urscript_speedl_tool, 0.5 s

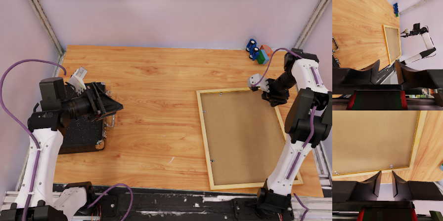R 414 877 569, -26 96 8, 6 -6 100, 34. L -175 697 430, 70 43 57, 60 -78 -15, 51. Camera 950, -1 86 52, 100 2 0

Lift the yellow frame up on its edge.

speedl(in_tool([0.050, -0.079, -0.083, -0.30, 0.32, 0.54]), a=5) # right
rq_move(95) # right
speedl(in_tool([0.000, 0.000, 0.000, 0.00, 0.00, 0.00]), a=5) # left
rq_move(114) # left
